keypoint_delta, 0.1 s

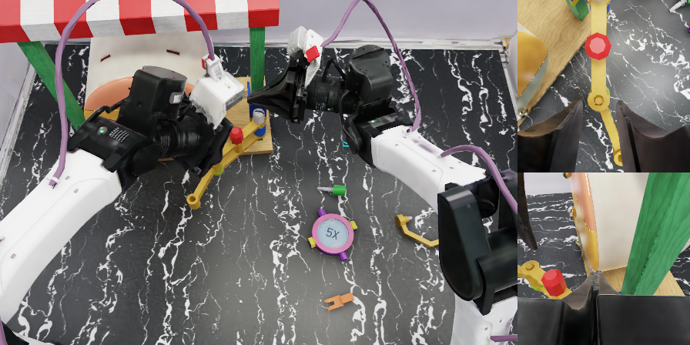R -4 641 463, -98 2 18, 18 -1 98, 0. L -78 667 376, 51 70 50, 70 0 -71, 33. Camera 853, 0 90 44, 100 0 0

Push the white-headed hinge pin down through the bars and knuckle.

R496527499501512496501518496 L500500500497500503503500497
